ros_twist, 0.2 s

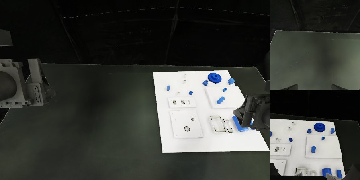R 319 -361 127, 81 -4 -59, 0 -100 7, 51. L 330 253 234, 74 0 -67, 1 -100 1, 73. Camera 136 -12 539, 56 1 -83, 0 -100 -2

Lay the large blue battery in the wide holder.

right_twist: {linear: {x: -0.010, y: -0.083, z: -0.086}, angular: {x: 0.00, y: -0.02, z: 0.03}}
right_gripper: {position: 0.052}
left_twist: {linear: {x: 0.000, y: 0.000, z: 0.000}, angular: {x: 0.00, y: 0.00, z: 0.00}}
left_gripper: {position: 0.073}
